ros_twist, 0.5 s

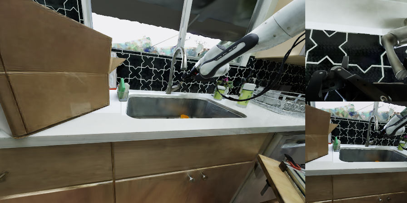R 455 687 133, 45 57 -68, -78 62 0, 87. Camera -431 472 212, 81 49 -33, 55 -83 10

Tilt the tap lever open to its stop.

twist: {linear: {x: 0.053, y: -0.021, z: -0.019}, angular: {x: 0.00, y: 0.00, z: 0.00}}
gripper: {position: 0.088}
